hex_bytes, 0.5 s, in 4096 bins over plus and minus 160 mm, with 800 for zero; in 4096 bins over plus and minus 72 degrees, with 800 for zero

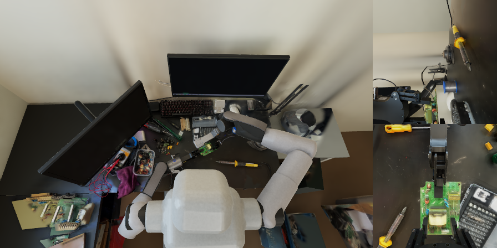R 130 1068 346, -18 98 -9, -44 0 90, 37. L 85 1096 319, 90 1 44, -1 100 1, 4. Camera 1192, -1 91 41, 100 1 0

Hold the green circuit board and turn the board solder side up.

76381A7D47FC76C7F97967FD7FE803800800800FFF
